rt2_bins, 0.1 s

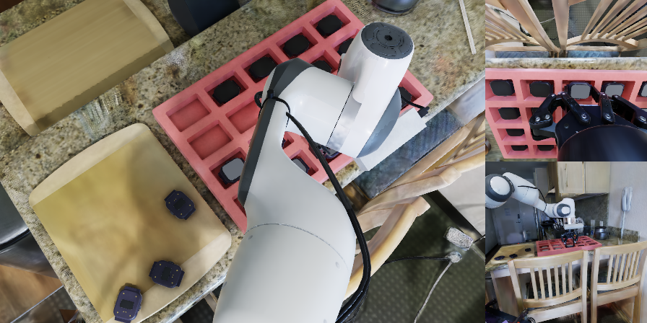R 648 -225 43, -2 1 -100, -59 81 2, 61. Camera 308 -38 848, 35 0 -94, 0 -100 0

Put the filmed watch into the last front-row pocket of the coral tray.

0 128 128 128 128 128 128 111
